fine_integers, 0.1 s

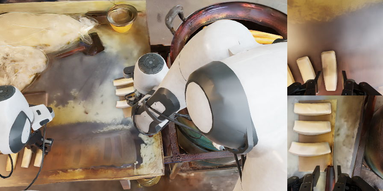R 445 -17 57, 15 6 -99, 32 -95 -1, 38. L 243 355 27, -16 2 -99, -10 -100 0, 44. Camera -3 -42 970, 47 3 -88, 6 -100 0
44455,-1728,5671,-30548,-4943,-2438,3839,24342,35450,2699,-31198,1544,2489,4358

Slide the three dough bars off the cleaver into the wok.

44679,-1553,4817,-30612,-4961,-2602,3825,23985,35648,3005,-31273,1119,1974,4304
